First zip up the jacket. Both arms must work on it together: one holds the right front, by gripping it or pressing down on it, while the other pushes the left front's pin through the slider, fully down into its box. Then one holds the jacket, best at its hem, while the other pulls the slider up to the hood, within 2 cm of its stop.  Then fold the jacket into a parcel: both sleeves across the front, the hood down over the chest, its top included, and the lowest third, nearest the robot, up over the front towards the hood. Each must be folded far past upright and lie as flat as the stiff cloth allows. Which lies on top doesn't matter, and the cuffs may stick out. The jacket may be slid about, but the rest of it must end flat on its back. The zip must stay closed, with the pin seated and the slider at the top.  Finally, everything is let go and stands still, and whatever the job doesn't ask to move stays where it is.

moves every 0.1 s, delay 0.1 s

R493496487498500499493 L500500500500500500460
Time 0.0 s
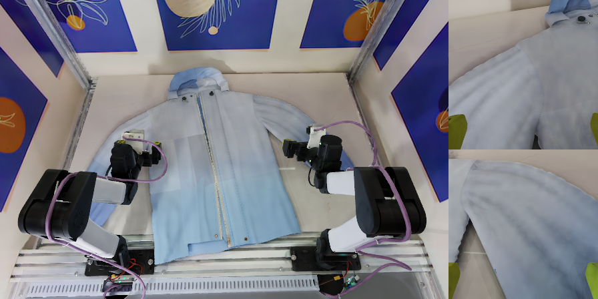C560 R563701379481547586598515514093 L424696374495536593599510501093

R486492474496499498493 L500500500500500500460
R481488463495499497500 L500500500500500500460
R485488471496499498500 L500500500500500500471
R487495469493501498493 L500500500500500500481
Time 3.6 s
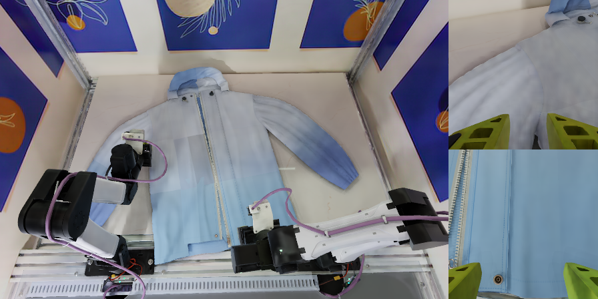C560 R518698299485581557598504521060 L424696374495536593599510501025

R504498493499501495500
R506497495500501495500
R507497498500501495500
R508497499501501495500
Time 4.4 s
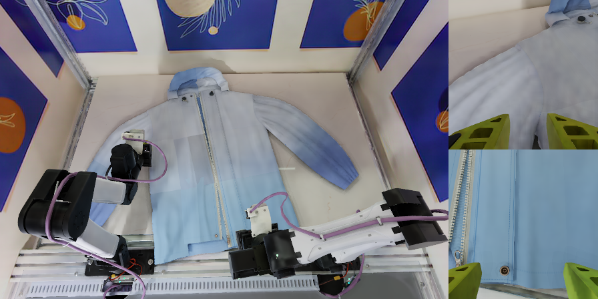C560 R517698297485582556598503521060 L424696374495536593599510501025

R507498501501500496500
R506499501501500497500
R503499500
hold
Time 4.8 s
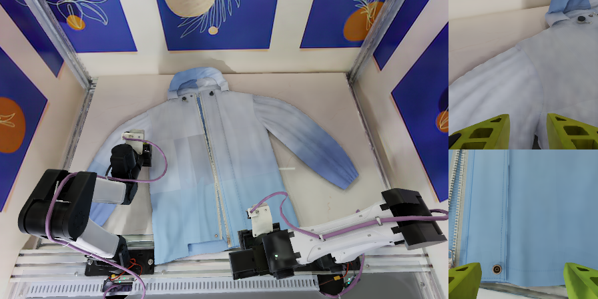C560 R519698297489582556598499520060 L424696374495536593599510501025

hold
hold
hold
R503503512
R507506522
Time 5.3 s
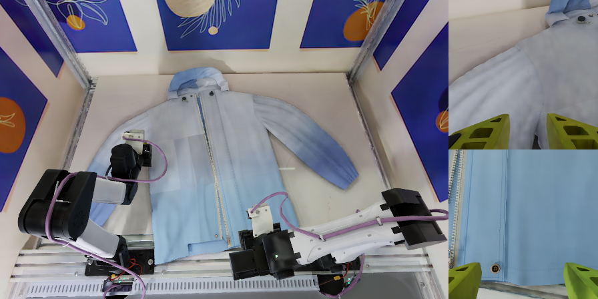C560 R519698297489582556598499521060 L424696374495536593599510501025

R507517520
R505526513
R498529504500497502500
R494527502499498503500
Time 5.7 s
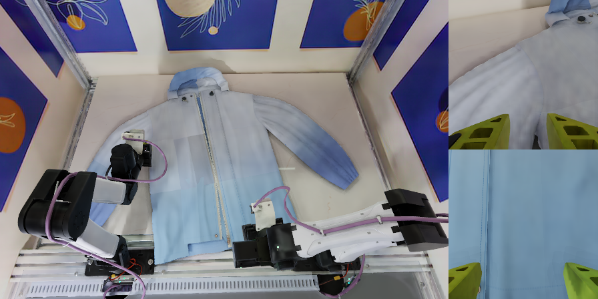C560 R522701302492582557598497519060 L424696374495536593599510501025

R494520502499499503500
R495513502
R497508502
R499507502
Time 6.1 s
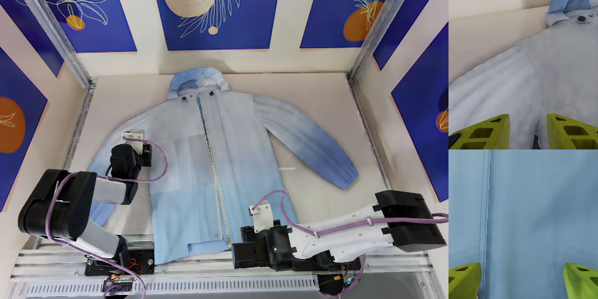C560 R521706302490582557598499520060 L424696374495536593599510501025

R501511502
R502515502
R502518502
R500519501
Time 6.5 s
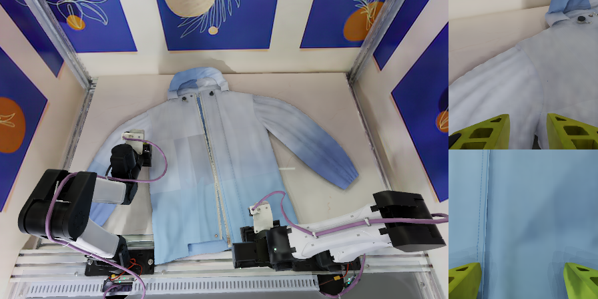C560 R521708302490582557598499520060 L424696374495536593599510501025

R499514501
R498509501
R501508501
R502508501
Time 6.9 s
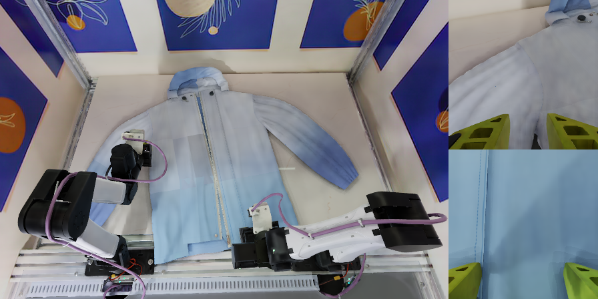C560 R520710302488581557598500520060 L424696374495536593599510501025

R503508500499499499483 L510495492491500500500
R504508500499499498483 L520490485483499499500
R505507500499499498486 L529482479477499499500
R503507498498499498493 L531482476473497499500
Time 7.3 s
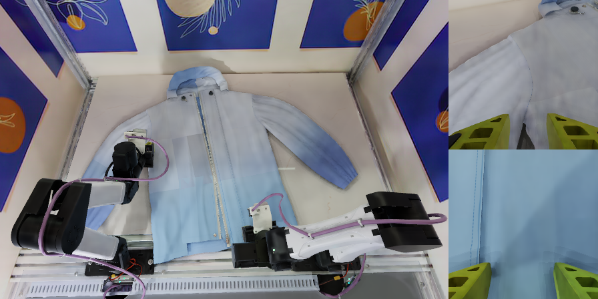C560 R520710303488581558598500519045 L426696372496542591599511500025

R503507498498499498460 L526499466466495500500
R503507498498499498460 L523513458461494502500
R503507498498499498460 L521516452461494502500
R503507498498499498490 L521511451464494503500
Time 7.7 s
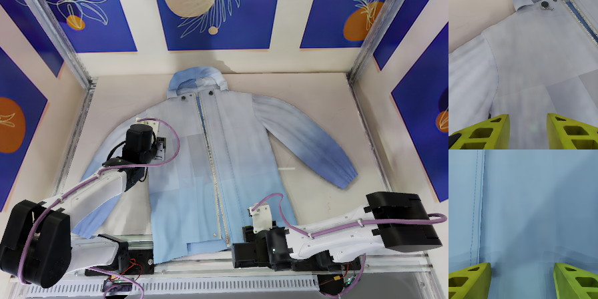C560 R520710303488581558598500519044 L441685369499562578600507495025

R503507498498499498490 L512511460472494503500
R503500499495499497490 L512514459473494504500
R503493501493500497490 L514514457472494504500
R501490501492501497490 L516508462476496503500
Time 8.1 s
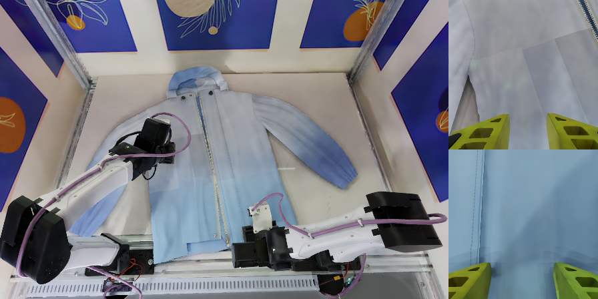C560 R520710303488581558598500519044 L448685361499578563600505496025

R501491505493504498490 L519506462477496503500
R501493510495507499490 L519507458476496502500
R500494513496509500490 L522509458476497502500
R500495518498512501490 L524509455476497501500
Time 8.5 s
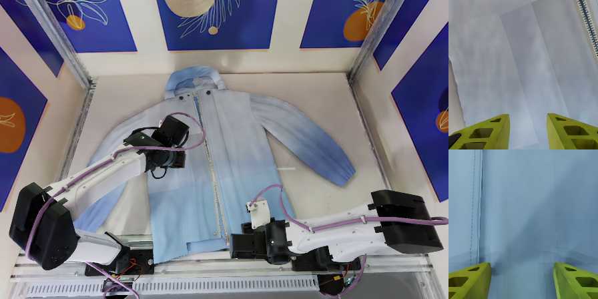C560 R520709304490584553598498520044 L456686353497588546600506496025

R499495523500515501490 L524510454475496502500
R499495527502517502490 L525509452475496502500
R498495529505518503490 L525509452475496502500
R499497530507519504490 L524509451475496502500
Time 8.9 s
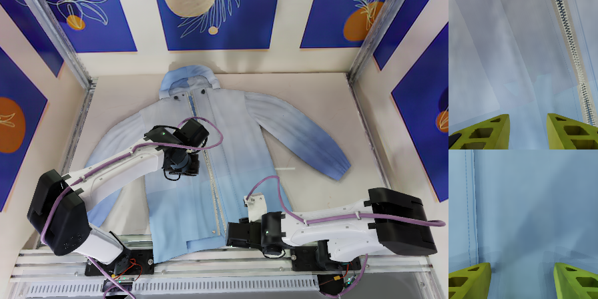C560 R518710308494587549599498515027 L468688342498596527600503496025

R504501524507514500491 L522509451476496502500
R498497516506509502500 L515507459480497503500
R497499511506506502500 L511506462481497503500
R497500508506505503500 L509504466483497503500
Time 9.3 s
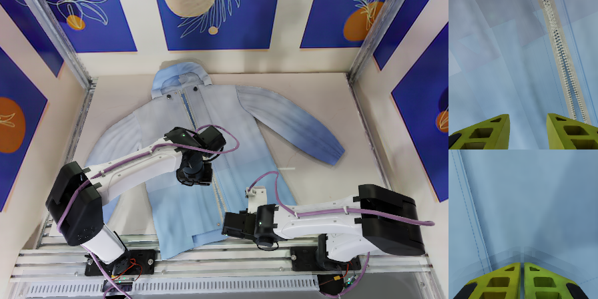C560 R519710314501585553600497503000 L477691333499599512600501496025

R497502506506504503500 L509503468484498503500
R498502505505503502500 L507503470485498504500
R499503503505502502500 L504502473486499504500
R499504502504502502500 L502502475488499505500
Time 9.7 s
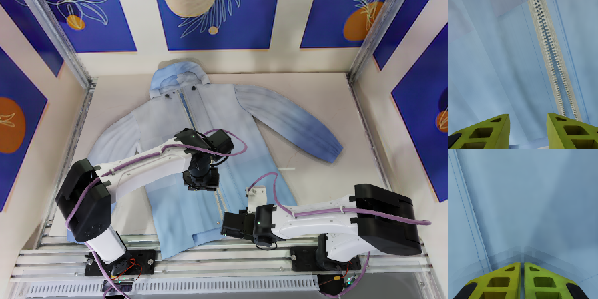C560 R519710315501583556600497501000 L482692328500600503600500497025

R500504502504502501500 L500502476488499505500
R500504501503502501500 L499502477489499505500
R501505500503502501500 L499501478489499505500
R501506499 L499501479489499505500
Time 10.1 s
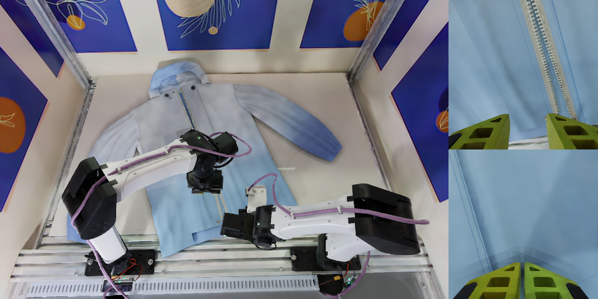C560 R519710317501581559600498500000 L485693325501600498600499498025

R501506499 L498500480490500505500
R501506498 L495501482491500505500
R502506498 L493500483492500505500
R502506498 L492500485493500505500
